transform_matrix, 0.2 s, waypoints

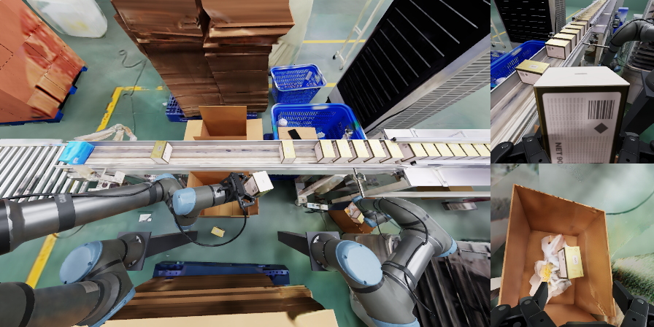R 194 -1207 -501, 3 -43 -90, -79 -56 24, 88. L 267 -131 179, 28 -77 -57, -94 -34 0, 78. Camera 118 -94 779, 40 1 -92, 0 -100 -1
right matrix: 0.608 -0.794 0.026 0.194 -0.710 -0.558 -0.430 -1.207 0.356 0.243 -0.903 -0.501; gripper: 0.088
left matrix: 0.196 -0.939 0.281 0.267 -0.537 -0.343 -0.771 -0.131 0.820 0.001 -0.572 0.179; gripper: 0.078

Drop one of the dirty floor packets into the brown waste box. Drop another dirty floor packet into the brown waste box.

right matrix: 0.625 -0.780 -0.020 0.190 -0.769 -0.612 -0.183 -1.141 0.130 0.130 -0.983 -0.455; gripper: 0.087
left matrix: 0.197 -0.939 0.281 0.267 -0.536 -0.343 -0.771 -0.131 0.821 0.001 -0.571 0.179; gripper: 0.038
